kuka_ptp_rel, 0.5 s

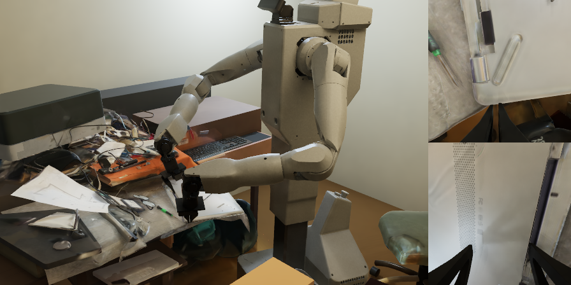R joints -60 -27 91 74 -4 -42 75, 529 -34 33, -32 7 -94, 95 7 -32, 63. L joints 29 40 -45 -79 -18 10 75, 566 227 22, -6 -34 -94, -99 15 1, 6. Camera 993 1710 896, -31 -89 -34, -94 33 0

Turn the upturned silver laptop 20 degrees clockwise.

R: PTP_REL {A1 -2.20, A2 0.23, A3 -1.38, A4 -0.73, A5 1.71, A6 0.13, A7 4.41}
R: GRIP(62.0)
L: PTP_REL {A1 0.32, A2 2.61, A3 0.82, A4 -1.63, A5 2.01, A6 -0.62, A7 1.31}
L: GRIP(4.8)
